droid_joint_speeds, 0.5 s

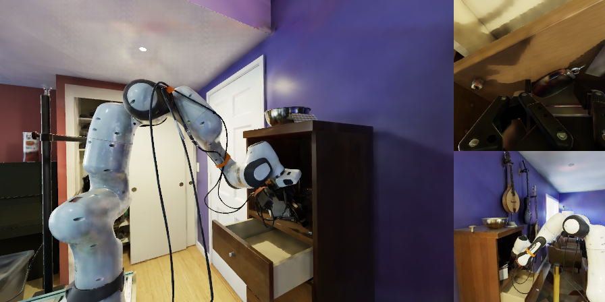R joints -21 10 9 -126 -17 167 29, 659 -133 238, 50 -15 -86, 41 91 8, 57. Camera 93 -622 511, 45 89 0, 89 -45 -1

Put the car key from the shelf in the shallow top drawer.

[0.00, 0.00, 0.00, 0.00, 0.00, 0.00, 0.00, 0.81]
